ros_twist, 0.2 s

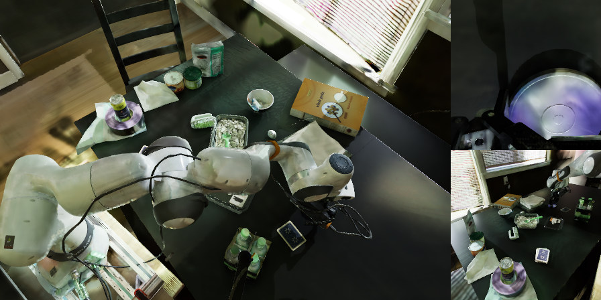R 604 -477 0, -1 0 -100, 8 100 0, 86. Camera 82 -510 1086, 40 34 -85, 64 -76 0

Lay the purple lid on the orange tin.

twist: {linear: {x: -0.007, y: 0.004, z: 0.050}, angular: {x: 0.01, y: -0.04, z: 0.00}}
gripper: {position: 0.075}
